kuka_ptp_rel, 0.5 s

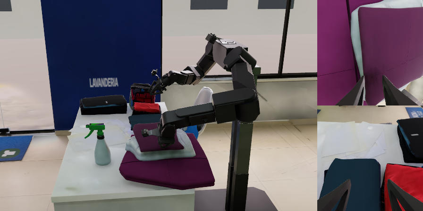R joints -17 46 45 -128 -31 -53 53, 403 -228 203, 82 6 -57, 8 -100 0, 59. L joints 41 -70 -54 83 108 3 -70, 397 412 163, 8 -50 -86, 3 -87 50, 29. Camera 552 1788 853, -9 -94 -34, -100 10 0

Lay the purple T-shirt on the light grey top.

R: GRIP(59.9)
L: PTP_REL {A1 6.23, A2 -5.23, A3 3.33, A4 -0.56, A5 2.90, A6 -0.03, A7 -10.44}
L: GRIP(42.8)
